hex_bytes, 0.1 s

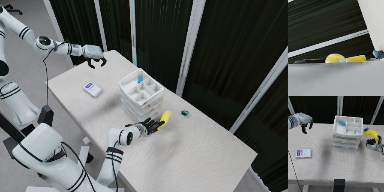R 101 809 504, 98 -4 21, -3 95 31, 30, tips -16 94 116, -34 120 141, -33 83 87, -45 85 69, -60 79 59. L -269 720 833, 1 100 -1, 93 0 37, 35, tips -11 93 119, 6 123 147, 14 81 85, 30 85 76, 47 83 69. Camera 967, 0 76 64, 100 0 0

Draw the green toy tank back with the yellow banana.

75D7ED919831772734FFF8008008008008008008008008008008008008008008008008008008008008009B3800800800800800800800800800800800800800800800
